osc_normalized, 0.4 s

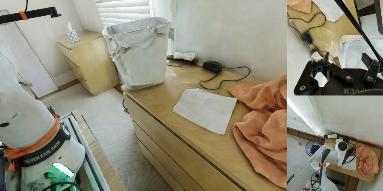R 595 38 391, -9 5 -99, -90 42 10, 88. Camera 120 -385 423, 40 68 -61, 79 -60 -15

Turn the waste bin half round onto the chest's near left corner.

[-0.002, -0.002, 0.004, 0.000, 0.000, 0.000, -1.00]
